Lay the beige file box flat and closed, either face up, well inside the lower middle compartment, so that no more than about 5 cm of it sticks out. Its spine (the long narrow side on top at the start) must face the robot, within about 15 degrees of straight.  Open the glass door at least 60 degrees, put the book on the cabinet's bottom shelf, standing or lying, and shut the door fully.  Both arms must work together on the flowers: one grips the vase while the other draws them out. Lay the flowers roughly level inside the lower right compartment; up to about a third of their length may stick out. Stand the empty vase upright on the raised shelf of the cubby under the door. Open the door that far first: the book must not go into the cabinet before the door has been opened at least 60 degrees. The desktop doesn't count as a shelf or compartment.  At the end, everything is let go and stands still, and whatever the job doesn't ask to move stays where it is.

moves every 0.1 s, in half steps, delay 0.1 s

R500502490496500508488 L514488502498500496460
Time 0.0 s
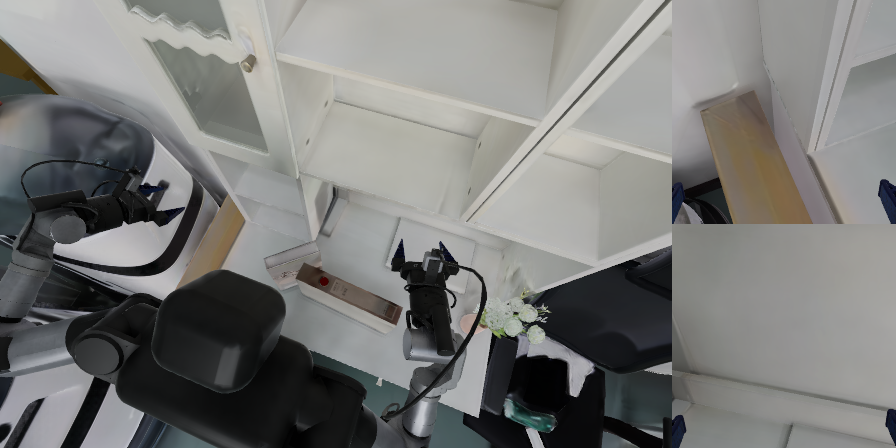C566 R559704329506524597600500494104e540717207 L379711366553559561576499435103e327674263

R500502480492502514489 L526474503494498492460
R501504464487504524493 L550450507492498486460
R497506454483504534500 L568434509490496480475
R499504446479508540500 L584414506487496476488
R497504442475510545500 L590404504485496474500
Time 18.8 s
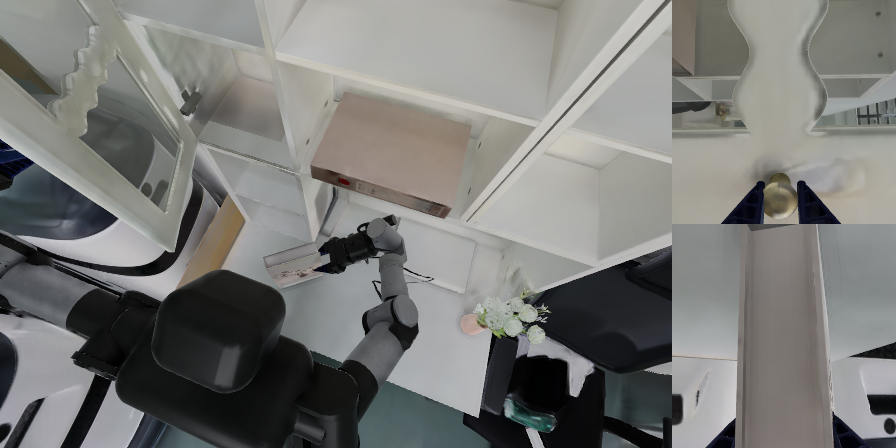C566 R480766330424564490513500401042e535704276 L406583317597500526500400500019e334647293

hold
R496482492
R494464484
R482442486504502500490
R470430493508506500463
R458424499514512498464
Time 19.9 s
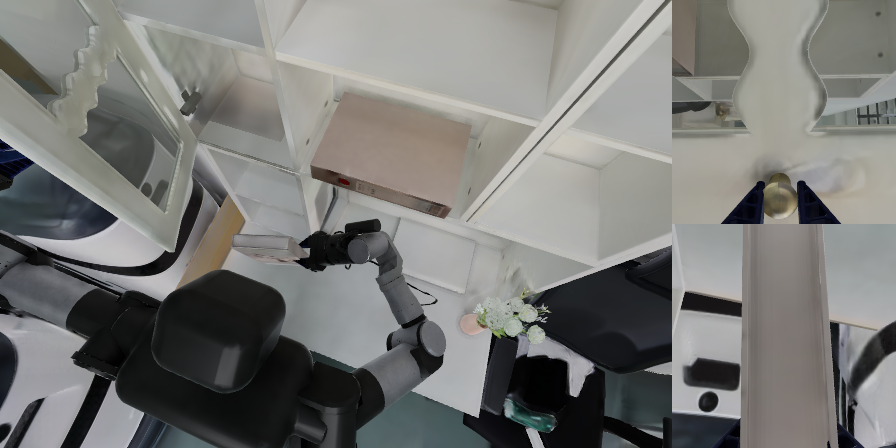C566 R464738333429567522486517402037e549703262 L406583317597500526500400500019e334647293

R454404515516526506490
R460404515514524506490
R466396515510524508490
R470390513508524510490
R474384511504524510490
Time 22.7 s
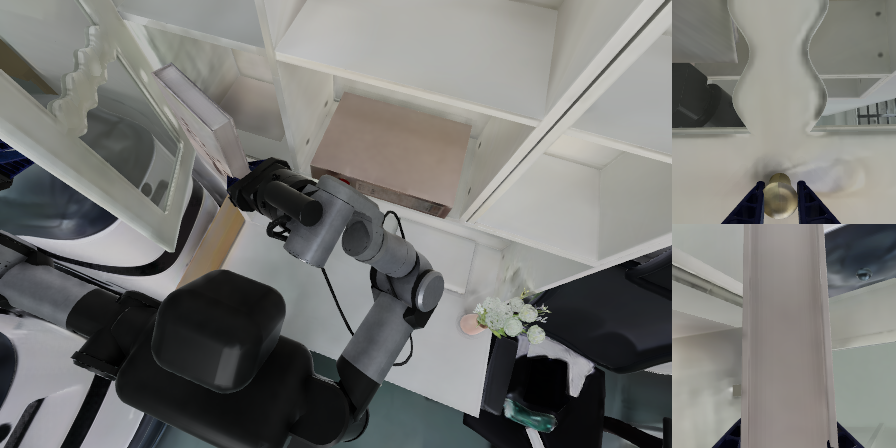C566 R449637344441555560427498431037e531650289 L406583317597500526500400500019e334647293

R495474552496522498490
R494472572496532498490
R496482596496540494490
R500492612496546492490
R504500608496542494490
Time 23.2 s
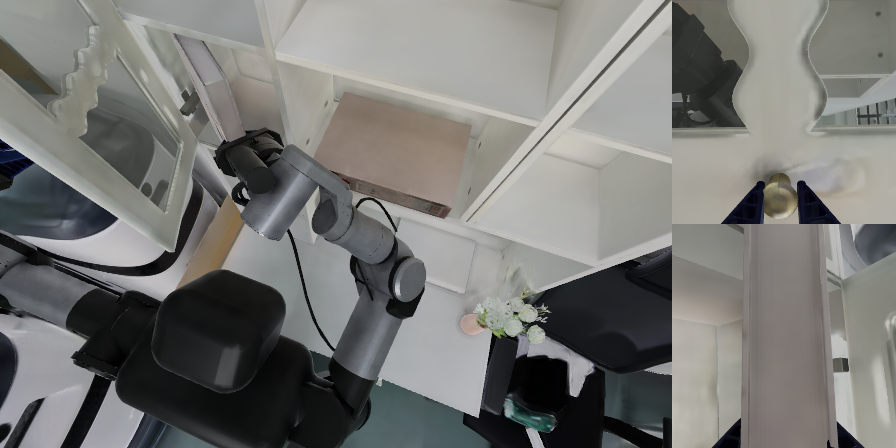C566 R448632365463558573410498456037e520641291 L406583317597500526500400500019e334647293

R508502598498536496490
R508512580498526498490
R503522560498516498490
R503526538500506498490
R500528520e490526512
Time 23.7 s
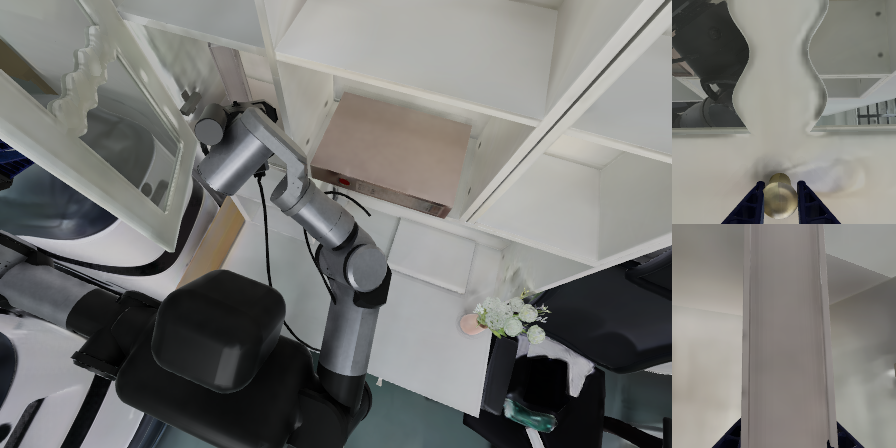C566 R449635383479559578403500474037e506637293 L406583317597500526500400500019e334647293

R500518510e492522510
R496508500
hold
hold
hold
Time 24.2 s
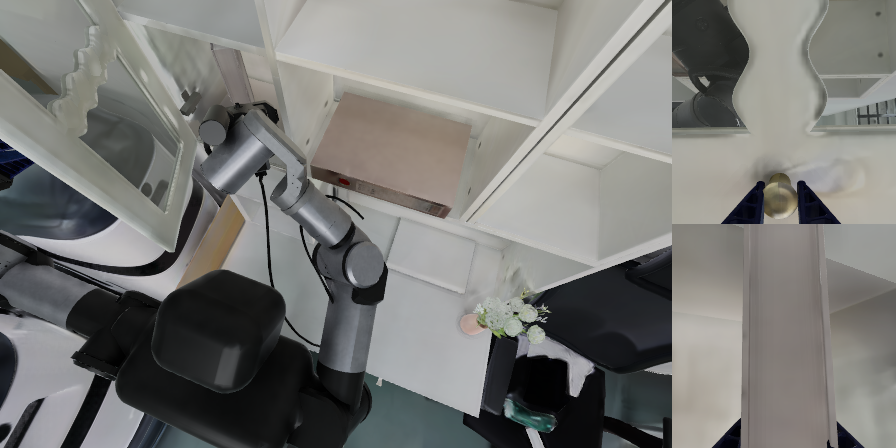C566 R449637384479559578403500474037e505640294 L406583317597500526500400500019e334647293

hold
R500502500500500500532
R500502500500500500532
R502502500498500500528
R502500500498502500508
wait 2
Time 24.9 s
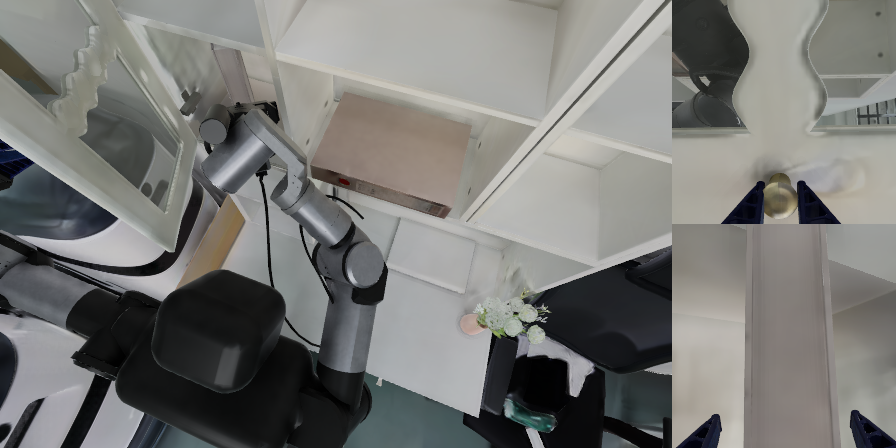C566 R449637384479559578403500475067e506640294 L406583317597500526500400500019e334647293

hold
R504500480
R505500458
R507506436502494498500
R506512420502490496500
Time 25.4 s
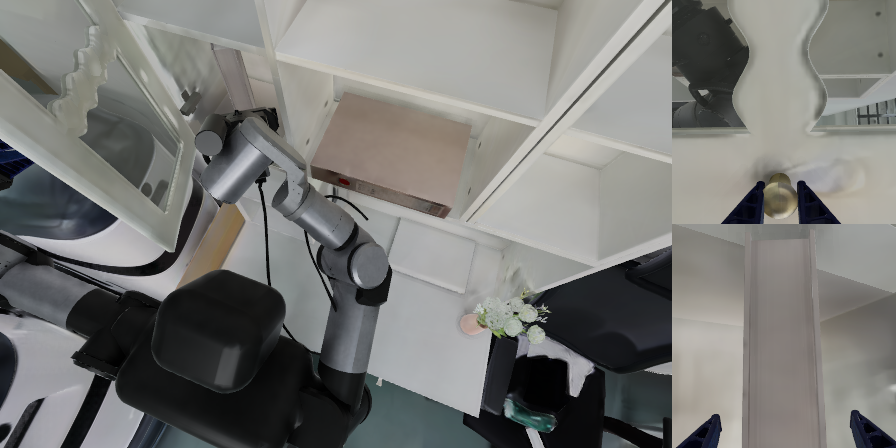C566 R450638376479560578404500474067e510642294 L406583317597500526500400500019e334647293

R512522420502482494500 L520500502500496500490
R512530426502474494500 L538500501500494500490
R527542435502470490500 L566500505500490500490
R535546437504468488500 L584500508500486500490
R547550443504472488500 L592500516502484500490
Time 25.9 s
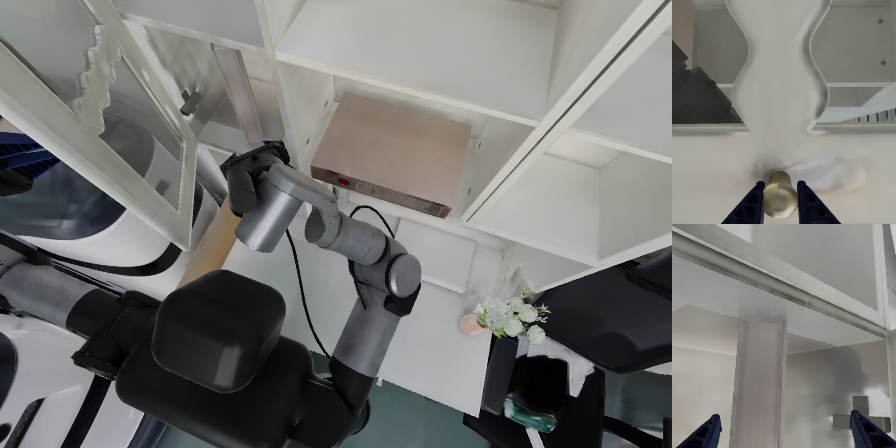C566 R455647357467561572412508453067e527651291 L418584317595501532501400501019e335645294

R551552447504472486500e587540458 L592500520502484500490
R555552453506474486500e583538450 L591500528500484500490
R563554459506478484500 L589500534500484500490
R565558459506478482500 L585500542502484500490
R571558462508480480500 L581500546502486500490
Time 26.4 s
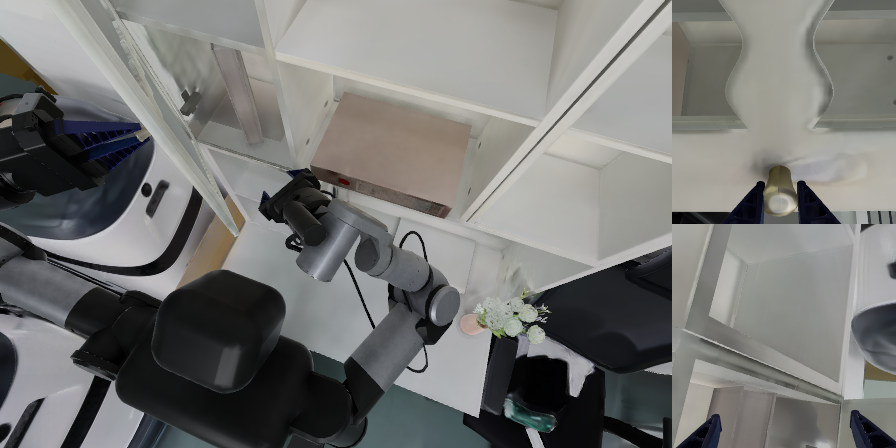C566 R470661345459563566429523434067e547663279 L442583325589501546501400500019e340637295

R575562464508482478500 L575502552500486498490
R579564464508482478500 L573502558500486498490
R587568464507482476500 L569502564500486500490
R593574464509482472500 L564502569498486500490
R597578464509482470500 L556502569498486500490
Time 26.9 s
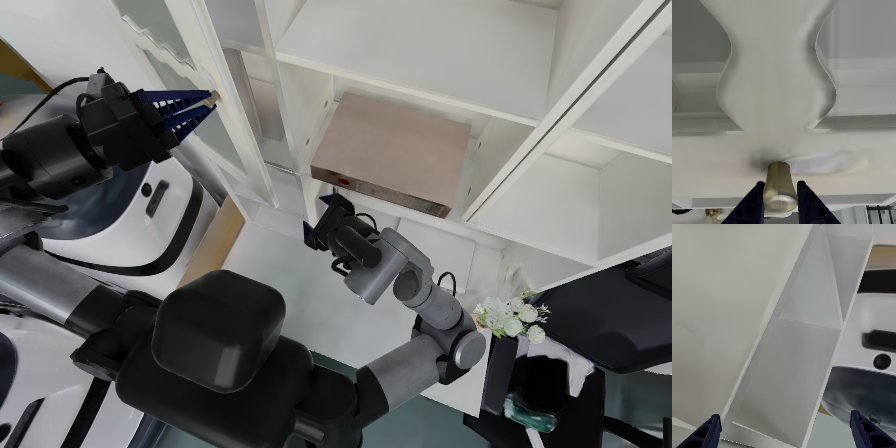C566 R491678335462566565450544426067e560676260 L461583341582500557500400499019e349626299

R599580464509484470500 L550502569498486500490
R599580464509486468500 L537502555498490500490
R599582462509486468500 L525500541498494500490
R599580462509488468500 L517500526
R601580462509490466500 L510500518
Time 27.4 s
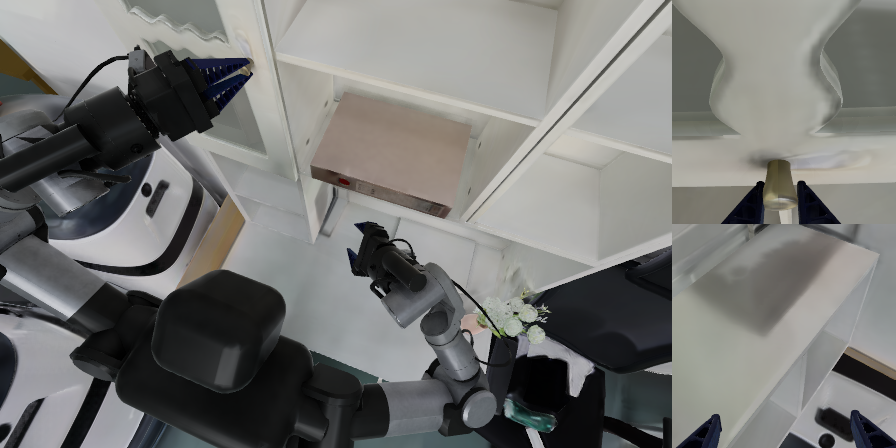C566 R517698326474570566479563425067e564688234 L469583354577500564501400499019e358620302

R597578462509490466500 L506500506
R595578460507490466500 L504500502
R591576456507492466500 L502500502
R589574456509492466500 L502500502
R589574454509492466500 L504500502
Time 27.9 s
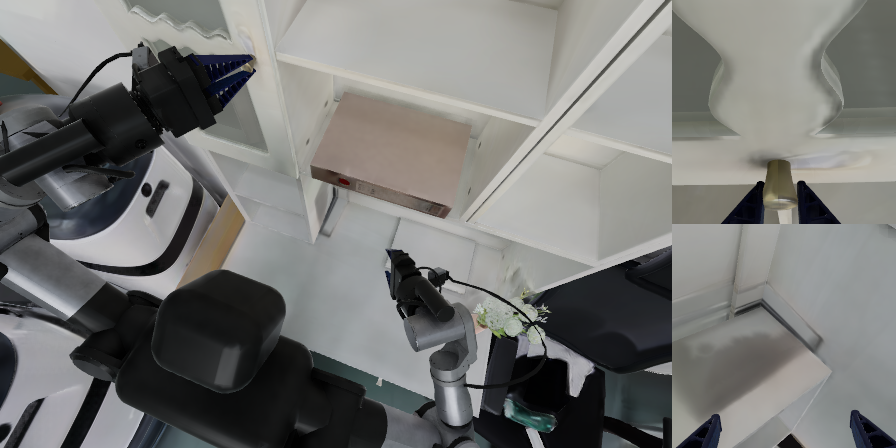C566 R541718316490570571511572431067e555700211 L469583355577500564501400499019e359619302

R589574452507494466500 L504500502
R587574450507498464500 L502500502
R585574448507498462500 L502500502
R581576444505498462500 L504500502
R583576442505500462500 L504500502
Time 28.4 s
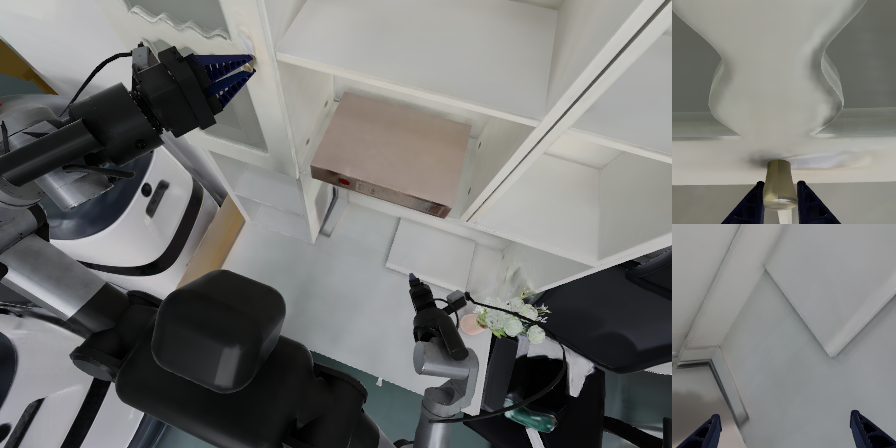C566 R565738302513562577543567439067e536709192 L469583355577500564501400499019e359619302

R577572444503502462500 L502500502
R573572446503504462500 L502500502
R567570451501504462500 L504500502
R565570451499506462500 L504500502
R565568455499508460500 L502500502
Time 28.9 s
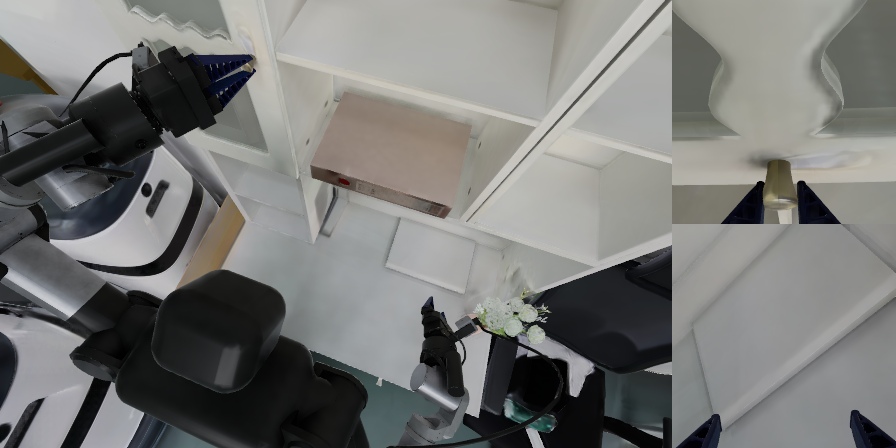C566 R583753291534552578562550440067e521714185 L469583355577500564501400499019e359619302

R569574452499510458500 L502500502
R565576455497514456500 L504500502
R565576455493520454500e451540531 L504500502
R555568467495522456500e451550549 L502500502
R549560473495522458500 L502500502
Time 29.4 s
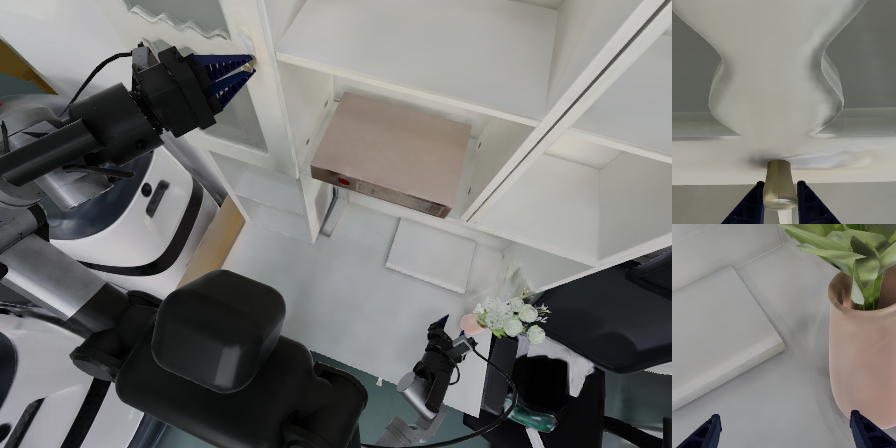C566 R601769280564532570568518429067e510721190 L469583355577500564501400499019e359619302

R538552479495522466500 L504500502
R528542483495522474500 L504500502
R522528490498516482500 L502500502
R516520492498512488500 L502500502
R510510496498506492500 L504500502
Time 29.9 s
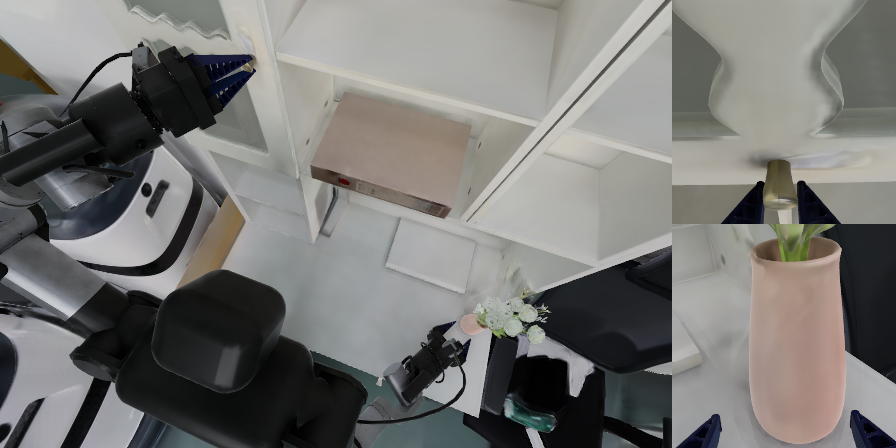C566 R608778276580518557558500419067e502729202 L469583355577500564501400499019e359619302

R500506500 L504500502
L502500502
L502500502
L504500502
L504500502
L502500502
L502500502
L504500502
L504500502
L502500502
L502500502
L504500502
R512502506500500500532 L504500502498498498528
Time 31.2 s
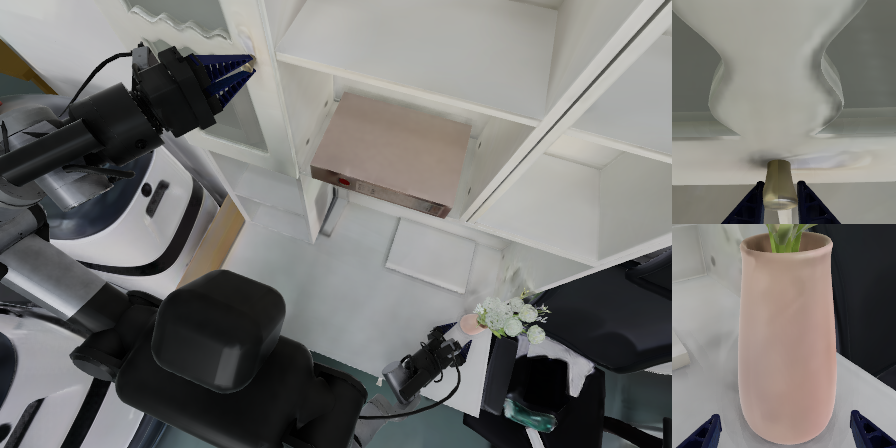C566 R608779276581517557557500418068e503730205 L469583355577500564501400499019e358620302

R522504514500500500532 L502500502498498498528
R530504519502500500520 L490502486500502500522
R534506519 L477500474
R534508521 L465498461
R533508523 L459498451
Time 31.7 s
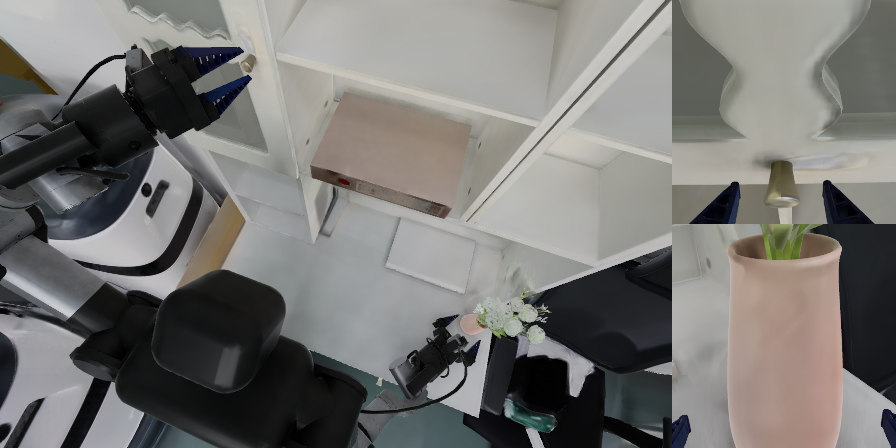C566 R615780281580517557558499418099e509731208 L465584353576500565500400500045e356621301

R528506519 L465498457
R524504517 L475498467
R512504510 L490500480
R504500504 L500498488
L504502492
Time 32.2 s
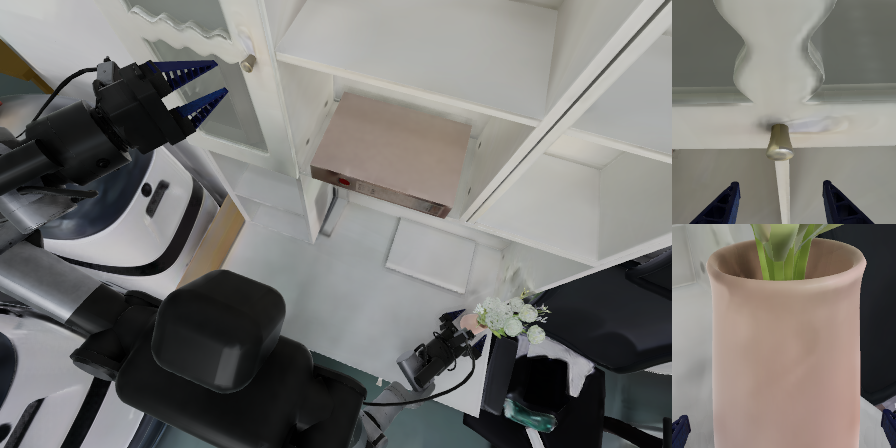C566 R620781284581517557558499418099e515731212 L459583347576500564500400500045e351624299

L502502492
L502500492
L502500492
L502500494
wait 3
R500500500500500500460 L500514500506500502540
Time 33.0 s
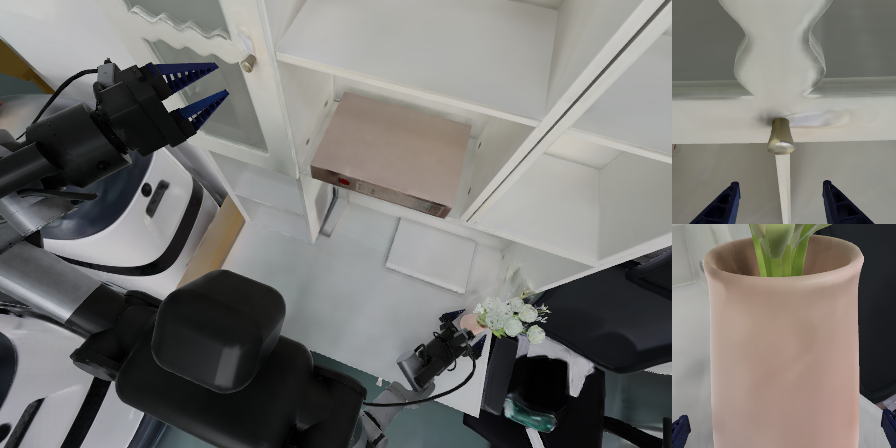C566 R620781284581517557558500418099e515731212 L459584346577500564500400500045e350625299

R500500500500500500460 L500526500512502502540
R500500500500500500460 L500552504520504504529
R500500500500500500460 L500574508528506507510
R500500500500500500460 L500596506532508509500
R500500500500500500460 L498606506536510511500
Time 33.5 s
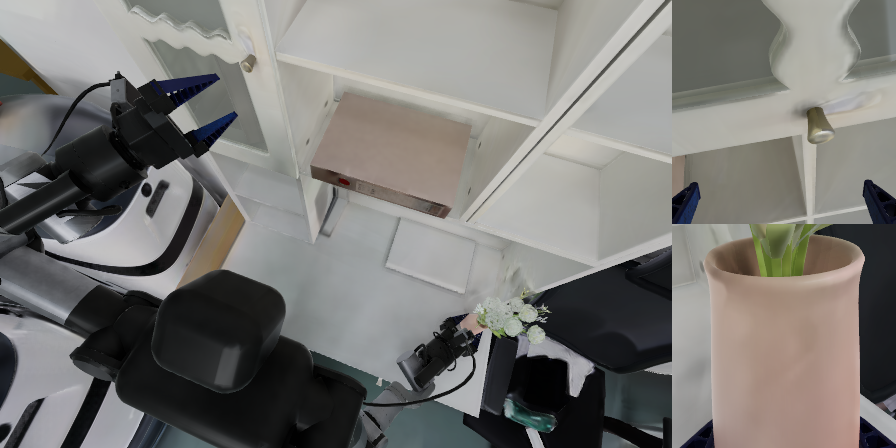C566 R620781284581517557558500418064e514731211 L459595346579488559502403477087e343634298

R494480498500500500460 L498612504534514513500
R490460496 L498610502532516513500
R466440489502488498490 L494610500530518513500
R446430485504476494490 L494614500528520513500
R412446494500464496490 L494608500526518513500
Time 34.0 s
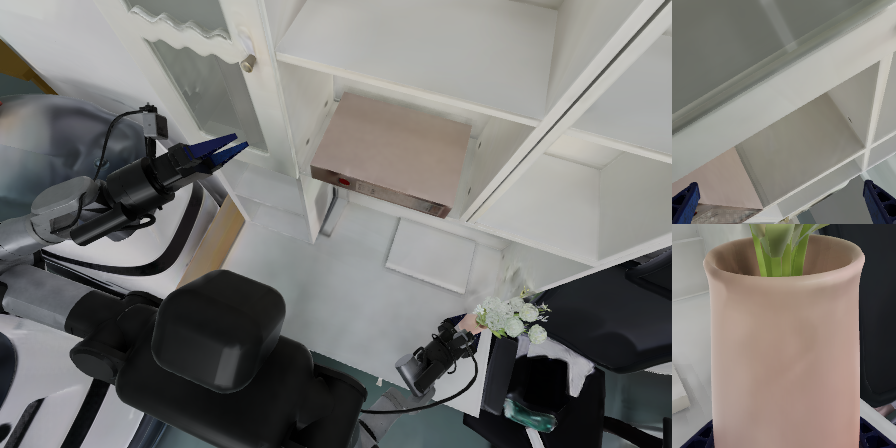C566 R611771281573517566567501425064e512725200 L457625346590480539507418443087e334652295

R386456513500458498490 L496602494524518511500
R375462529500456498490 L500598490524516509500
R377468535498458500490 L502600490524514509500
R377468541498458500490 L508604484524512509500
R377466545500458498490 L512610482524510507500
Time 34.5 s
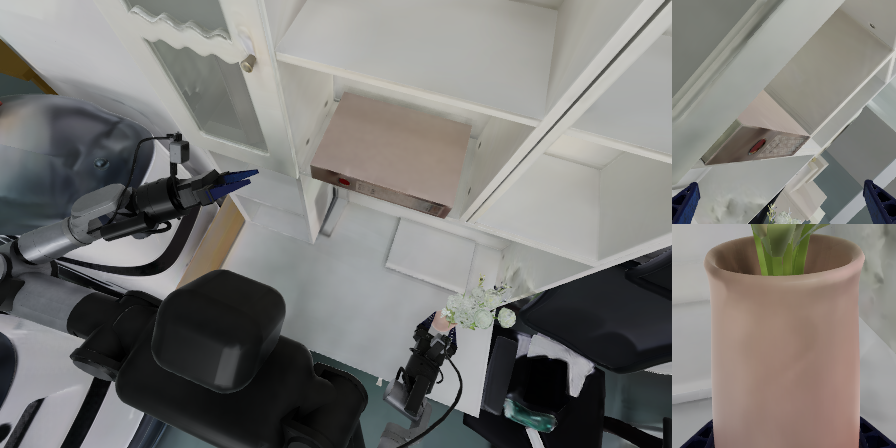C566 R583764288547519586588500452064e519711182 L458648342596482523505434425087e332666296

R377466545502458498490 L519614472526510505500
R379466543502458500490 L525618467526508505500
R379466541502458500490 L531618463524506505500
R377464541502458500490 L533616459524504505500
R375464537502458500490 L539614455524502505500
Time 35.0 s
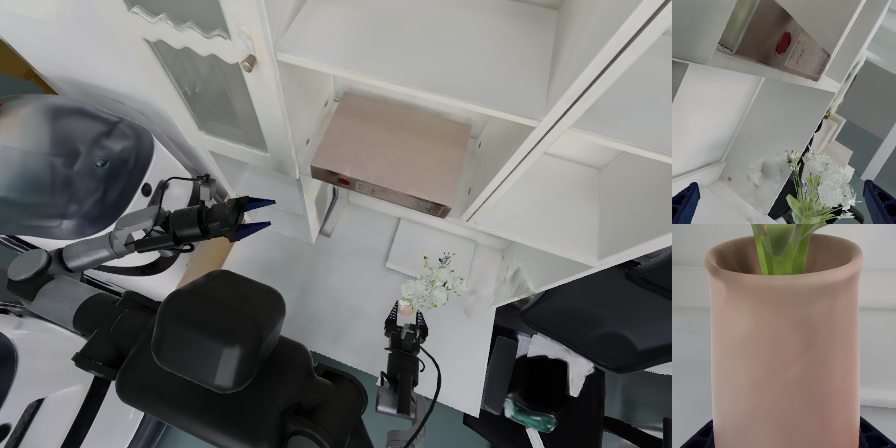C566 R549756299508519598600500492064e532698179 L466680332598482512503459409087e336687296

R377462535502458500490 L541612453522502506500
R375458535504458500490 L545610449522500506500
R375456533504458500490 L547610449520498506500
R381458527502460500490 L549608445520500508500
R386458522502462500490 L549608443522498508500
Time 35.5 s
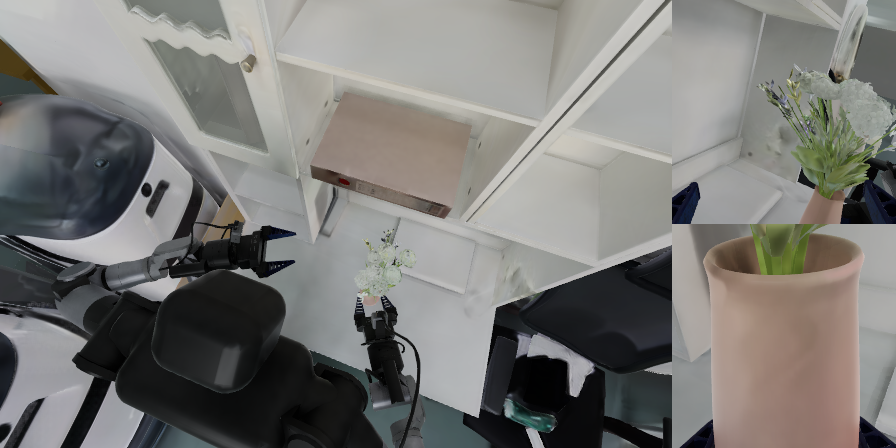C566 R521748305476519595597500525064e543692184 L476705320598485509505479402087e344705293

R404462518504468500490 L549602443520498508500
R418466516504472500490 L549600445518498510500e543558469
R442476511502480500490 L541586453516498510500
R458480509504486500490 L535572457512498508500
R478488504502494500490 L525552469508498506500
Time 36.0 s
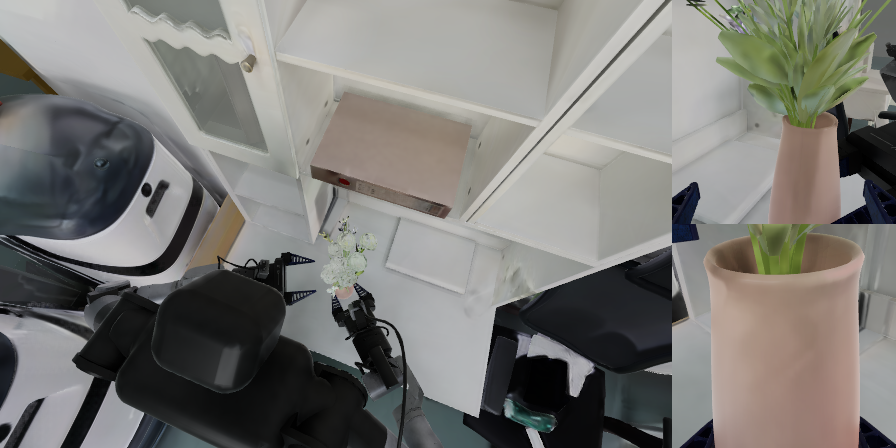C566 R503743308456519588590500544064e551690192 L488726307599489508508498400087e353719286

R492490502 L518540478506498504500
R498492502 L506522490
R498492502 L500512494
R498492502 L500506498
R498492502 L500506498
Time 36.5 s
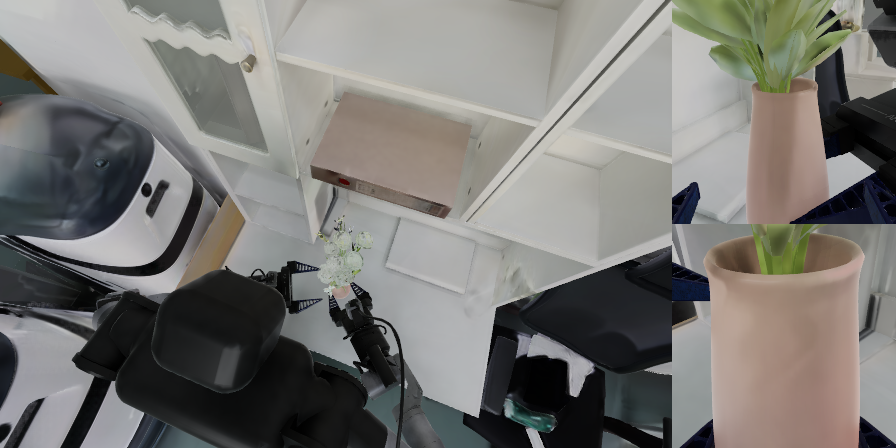C566 R502742308456519588589500545064e552690193 L490731305599490509509500400087e356723282

R500494502 L498504498
R500496502 L498504498
L500504498
hold
hold
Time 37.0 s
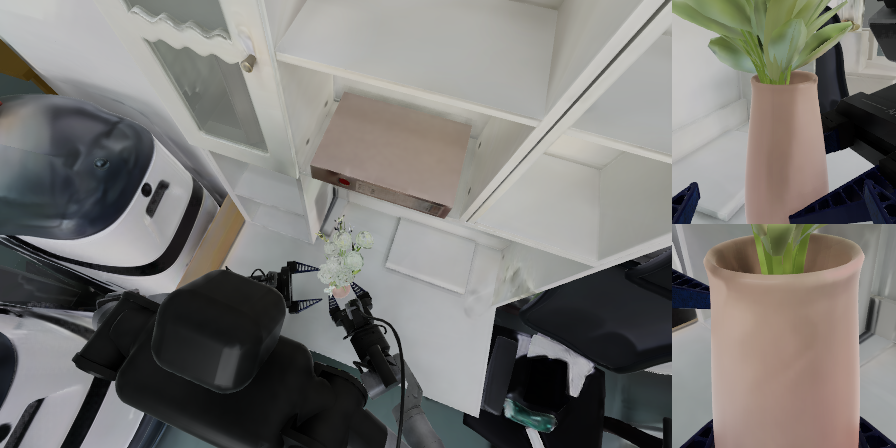C566 R502742309456518588589500545064e552690193 L490731305599491509509500400087e357723283

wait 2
L514500500500502500492
L526500503498502500492
L538496507500500500495
L544498507
L546496505
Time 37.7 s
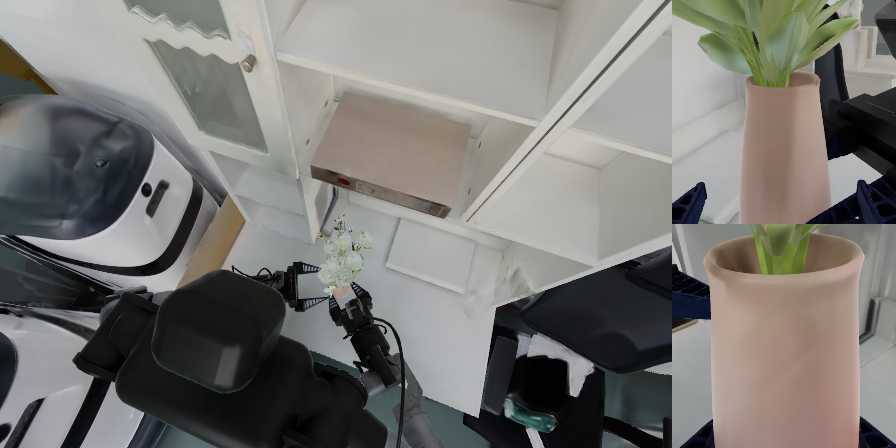C566 R502742309456518588589500545064e552690193 L497731305599491509509500400080e362725286

L544496505
L536496505
L530496503
L518498504
L506498502
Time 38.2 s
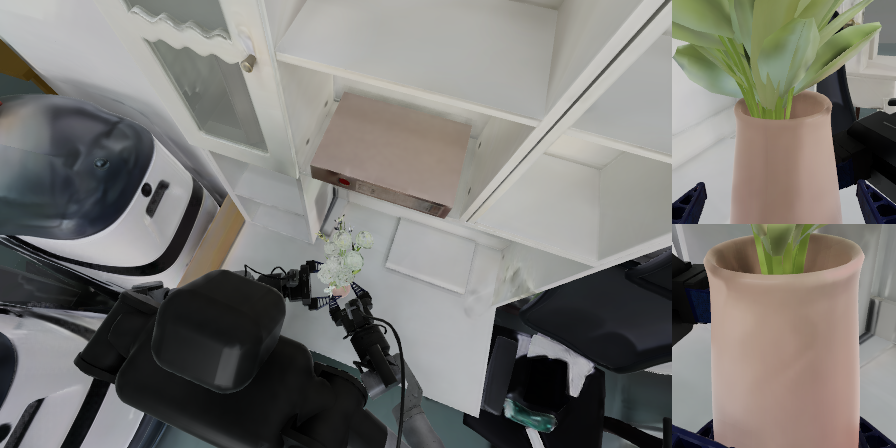C566 R502742309456518588589500545064e552690193 L505731306599491508509501400080e369728289

hold
hold
hold
L502498500498500500460
L502500500498500500460
L500498500500500500460
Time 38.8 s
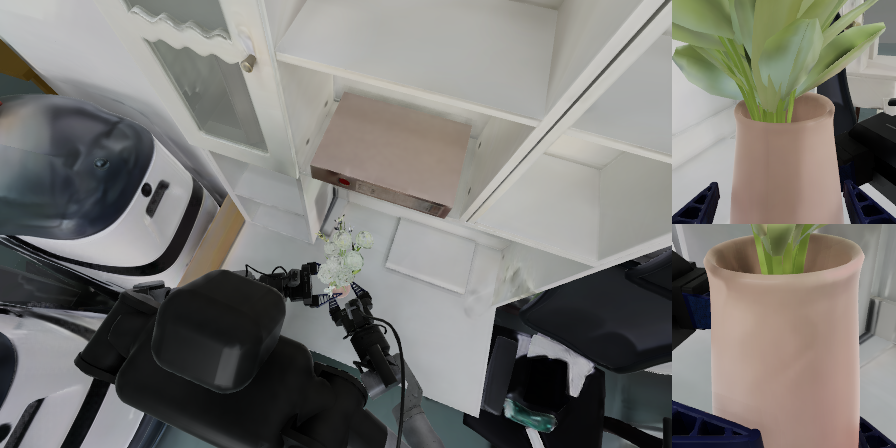C566 R502742309456518588589500545064e552690193 L505731307599491509509500400055e369728289

L500498498500500500460
L500498498500500500460
L500498498500500500460
hold
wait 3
R500500500500500500524
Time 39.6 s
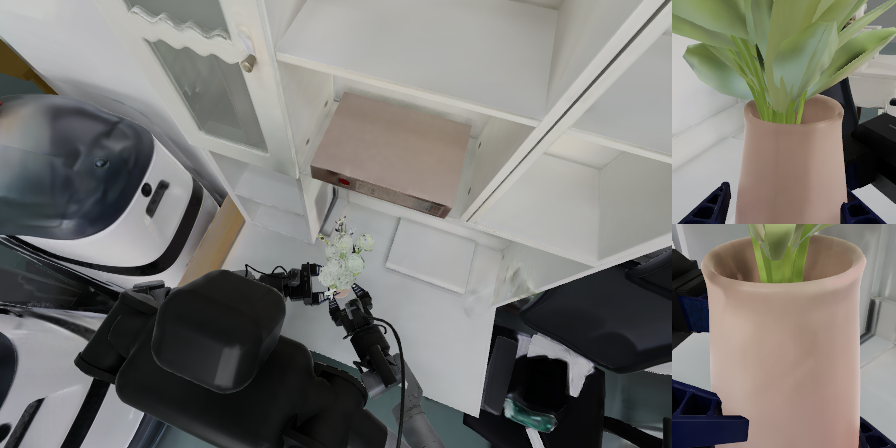C566 R502742309456518588589500545064e552690193 L505731307599492509509500400055e369728290

R500500500500500500525
R500502500500500500521
R500508496 L500496504
R500506496 L500496504
R500504498 L500498504
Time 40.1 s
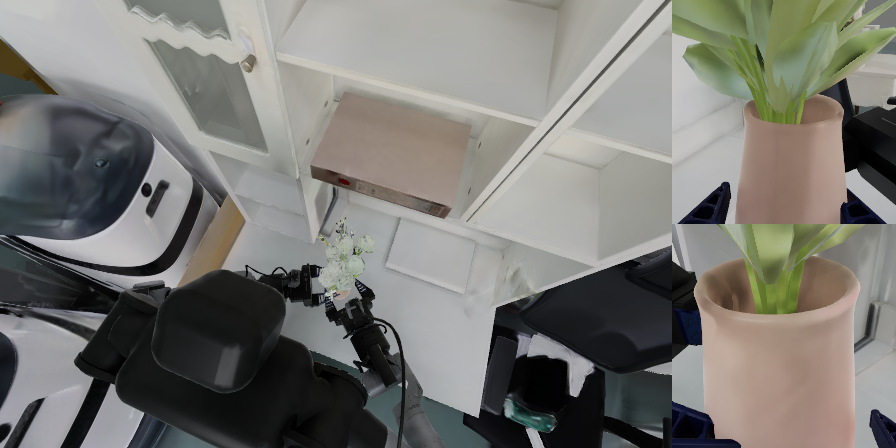C566 R502741309455517588589499545087e552689193 L505731306599492509509500400055e369728289

R500504498
R510498480500498502500
R519492462
R531478447510498506500
R535464439520496512500
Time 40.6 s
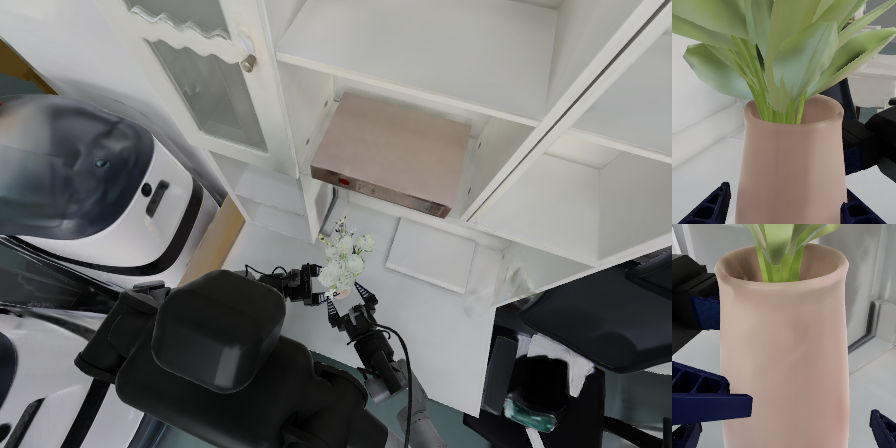C566 R504737302454512588588501547087e553686192 L505731306599492509509500400055e369728289

R525458461530492517500
R514448490541490523500
R508442504545488527500
R506442506545488527500
R498450516536492519500
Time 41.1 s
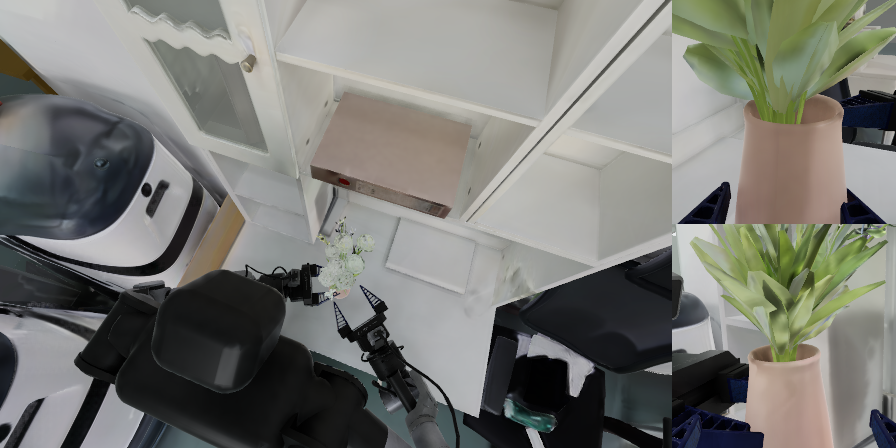C566 R508723298448470580583501555087e552691194 L505731306599492509509500400055e369728289

R491460524526494515500
R477468537514496508500
R469476547
R469478541
R473480533
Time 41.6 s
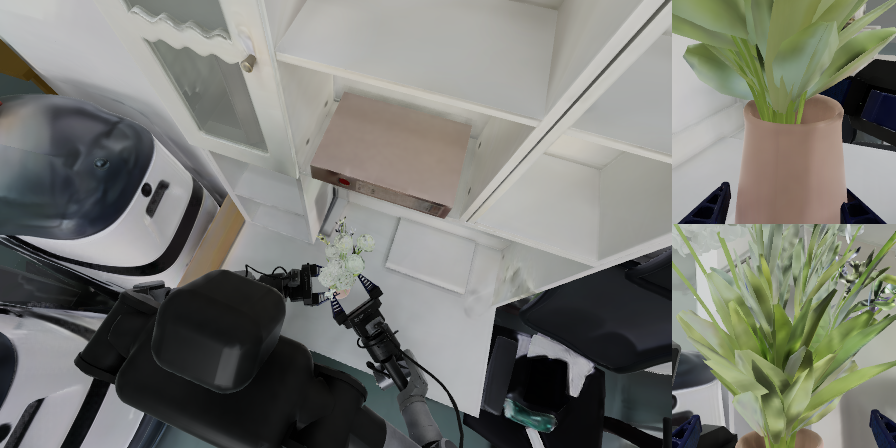C566 R503716307448458574582500557087e550701200 L505731306599492509509500400055e369728289

R484488518
R496492506
hold
hold
R500498500502500500460
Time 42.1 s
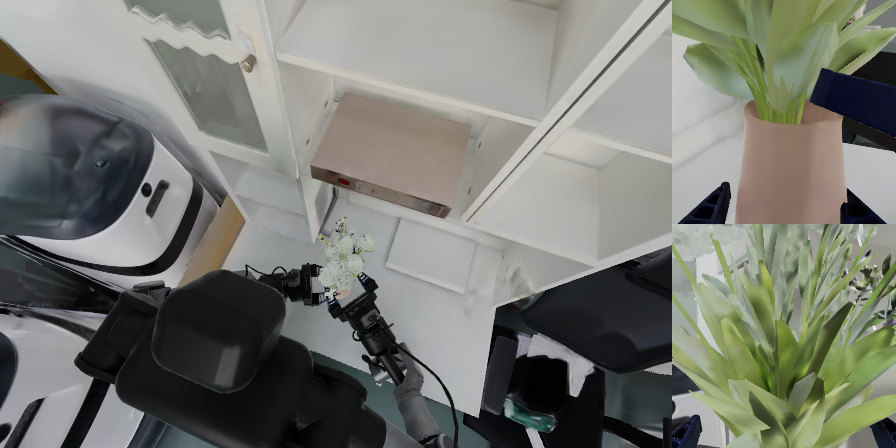C566 R501714309448458574582500558081e550703201 L505731306599492509509500400055e369728289

R500498500502500500460
R500500500500500500460
R500500500500500500460
R500500500500500500460
R500500500500500500465
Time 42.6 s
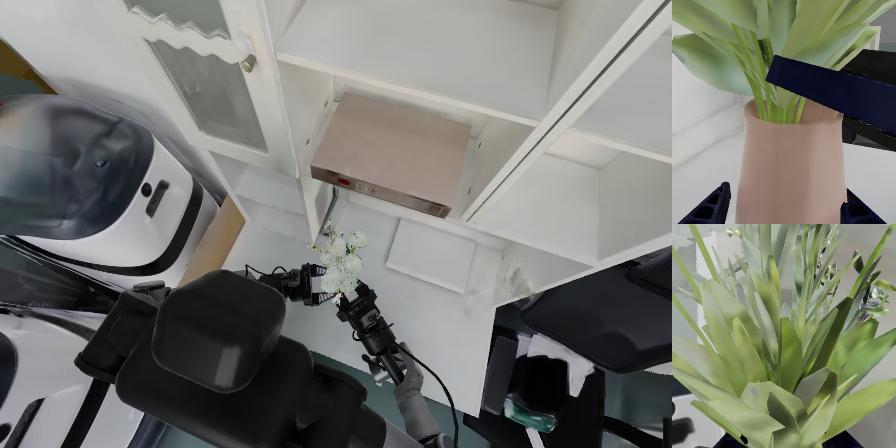C566 R501714309448458574582500558036e550702201 L505731306599492509509500400055e370728289

R500500500500500500465
R500500500500500500465
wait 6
R500480500 L500518500
R500460500 L500538500
R500434500 L500558502
R500418500 L500564500
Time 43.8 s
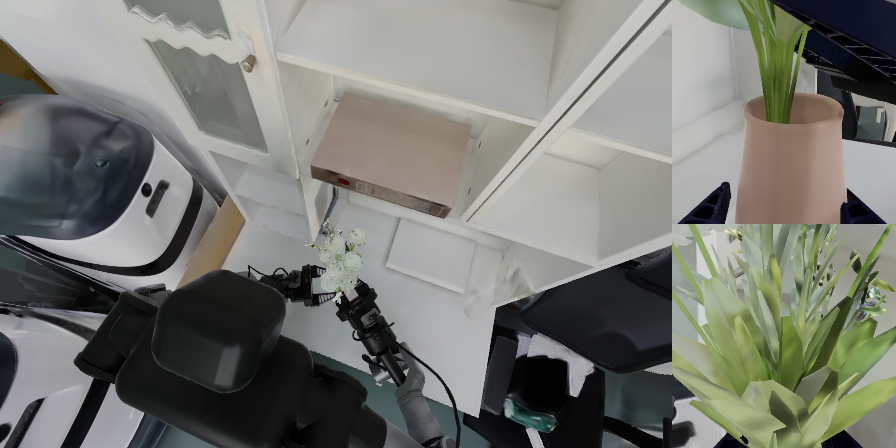C566 R501707309448458575582500557035e552697199 L505737306599491509509501400055e370729286

R510406498504500498466 L478558514498496502490
R518404496504502498467 L459548527498492502490
R546410491508504492468 L435514547500486502490
R568416485510504488490 L421484560500482500490
R588430482510506486490 L419458564500480498490
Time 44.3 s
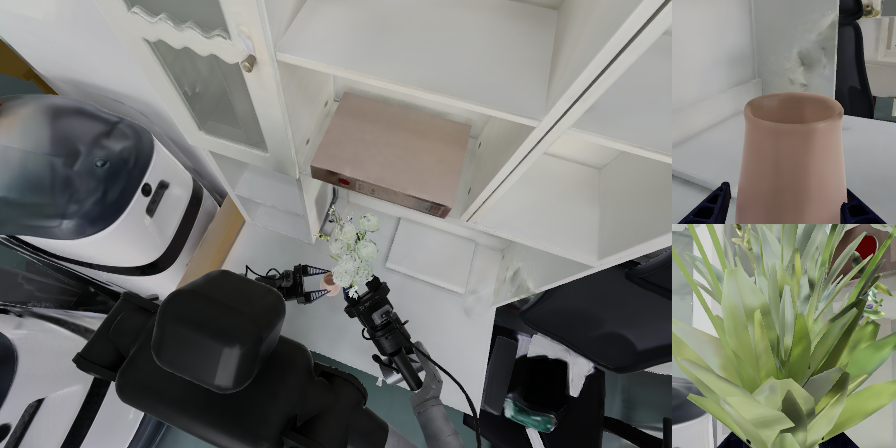C566 R513682307448457573583492555033e556680194 L491743317598492519519501402055e363727278

R596440480510508486490 L421452560500482498490
R604450478508512486490 L421446558500482498490
R603454474508514486490 L423446558500482500490
R605458468506516486490 L425444556500482500490e450460489
R607460464504516486490 L423442558500482498490
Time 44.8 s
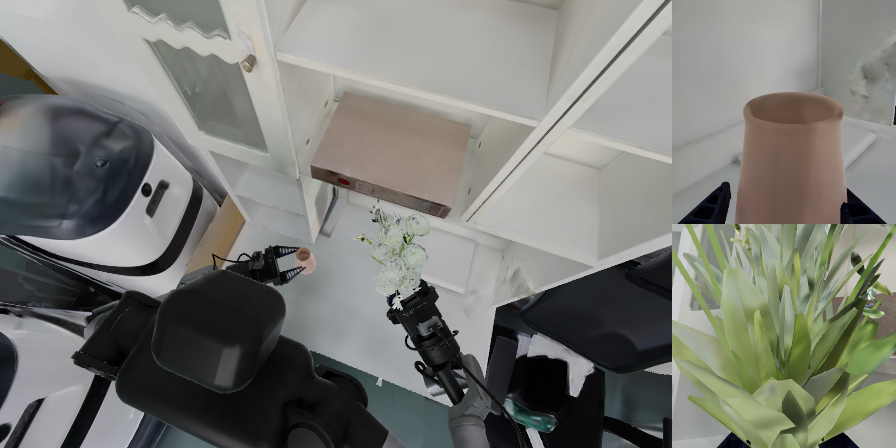C566 R539669300451458576587479545033e554665189 L471730332593491535535500406055e350719273

R605462460502518486490 L425442556500482498490
R605464458500522486490 L425442556500480500490
R603466458500522486490 L425440554500480500490
R603466458498522488490 L425438552500482500490
R589472466496520490490 L427438552500480500490
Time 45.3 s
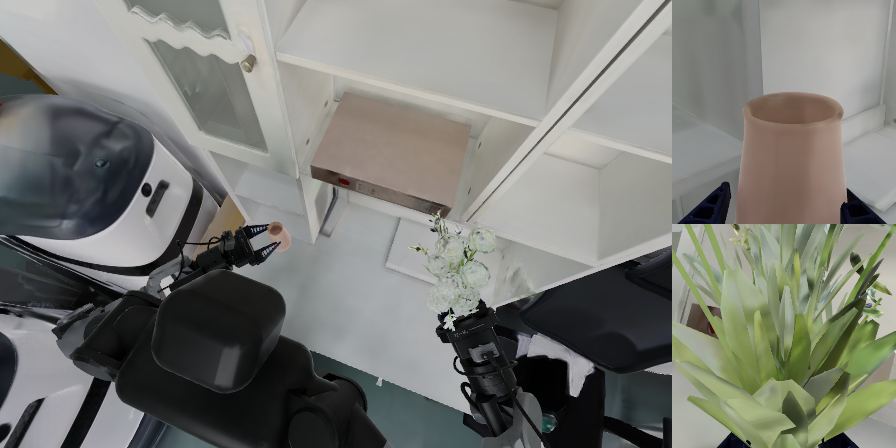C566 R565660290461463584591469529033e549662183 L452715346586491551551500414055e341710268

R575478472496518490490 L427436550502480500490
R554484479498512494490 L435438541502482500490
R540488485498508496490e498508496 L441446537500482500490
R518494494e498512496 L459458525500488500490
R508494498 L470470517500492502490
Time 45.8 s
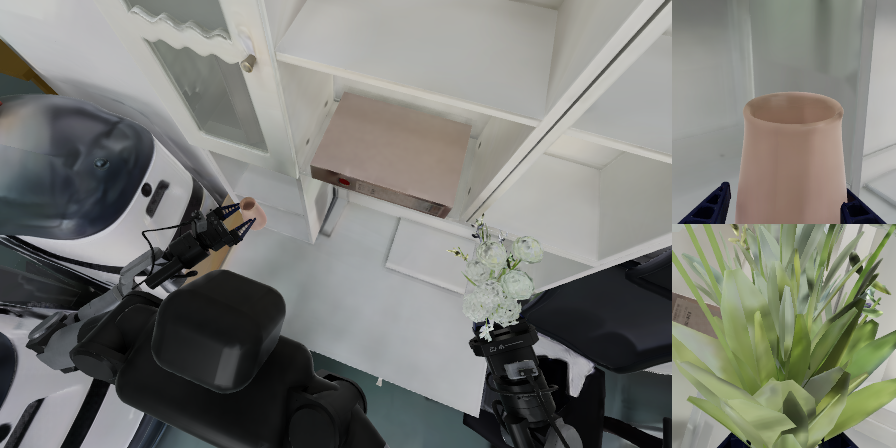C566 R575657286466467588591466522032e548661182 L438703355578491562563500422055e337704264

L486484506
L496494502
hold
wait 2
R516496498496502498490 L512500514
R532492497494506496490 L523502528
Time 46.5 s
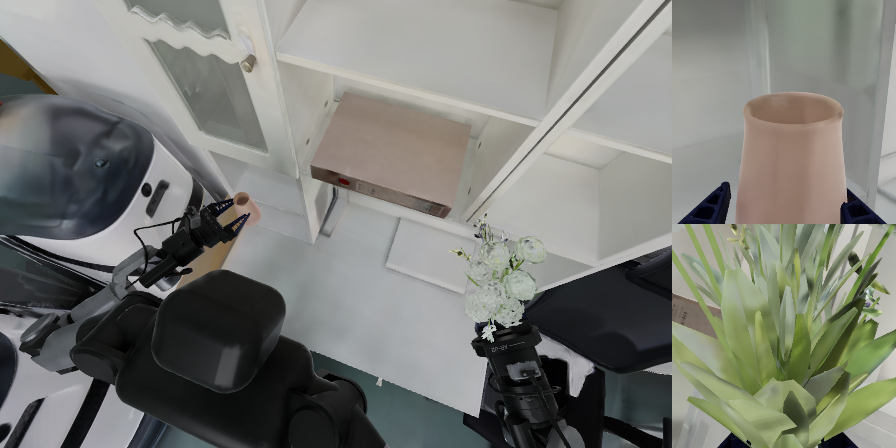C566 R577657286467467588591466522032e549661183 L437701357576492564564500423055e336703267

R560484499490512492490 L537504545
R582482500484514488490 L545504557
R598476518478516486490 L551504563
R607472534472518485490 L553504565
R603470550468520483490 L553506567
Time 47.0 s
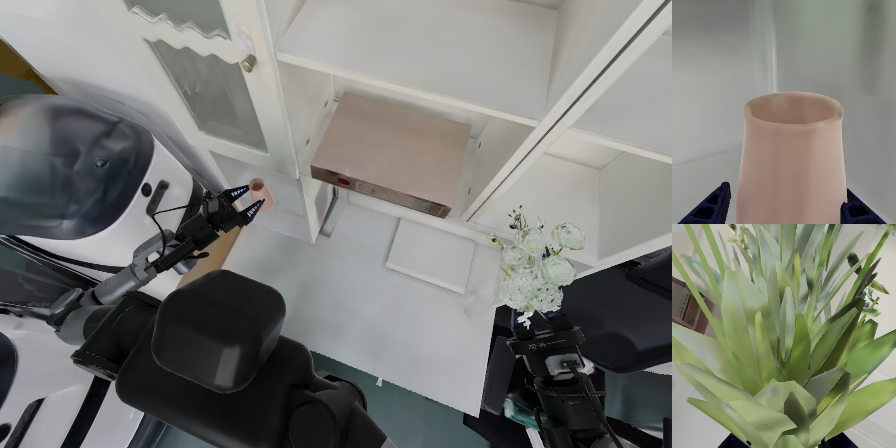C566 R600652291477490597590460517032e555652193 L449703373577492564564500423055e344709285

R599468558468520483490 L553504565
R581468560468518483490 L545506557
R571470558468520483490 L539510549
R553468551474520485490 L525518531
R537470543480518486490 L514522516
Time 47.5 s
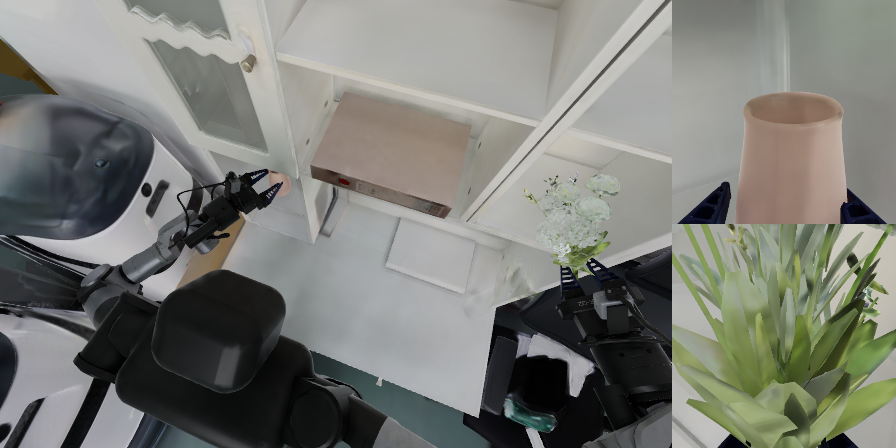C566 R618646304493520598587453515032e561644208 L458705385577492564564500423055e351712297

R525474535482516486490 L506516506
R517476534482516486490 L504504502
R511476532482518486490
R505478532482518486490
R499482532484518484490
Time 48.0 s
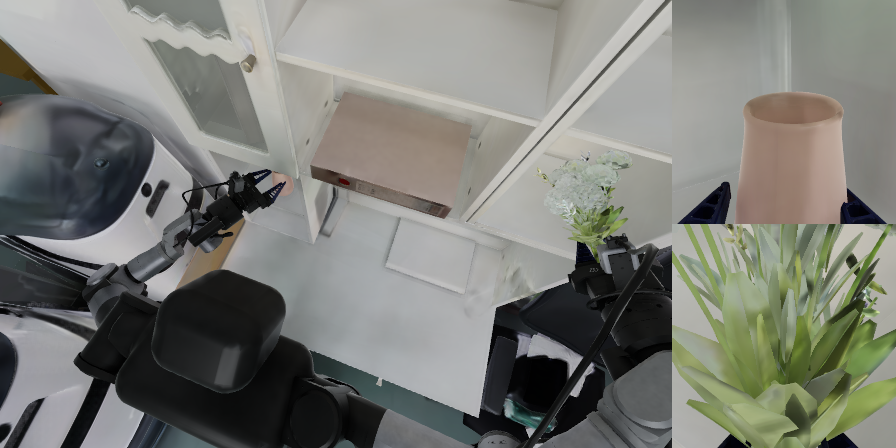C566 R624642311515538591583446509032e562641215 L459707385577492564564500423055e353713298

R497486534484518482490
R493496540482518480490
R487502546482518480490
R483514546486510484490
R481524544490504490490
